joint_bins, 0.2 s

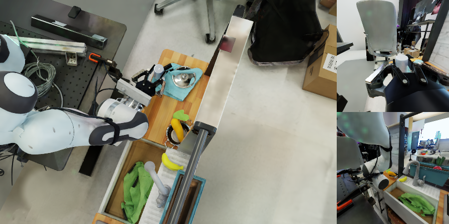R joints -42 78 35 -108 62 129 12, 498 217 77, 16 98 -12, 99 -16 0, 42. Camera 704 -201 1215, -9 23 -97, 93 38 0

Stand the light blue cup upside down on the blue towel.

128 133 128 132 127 128 127 7
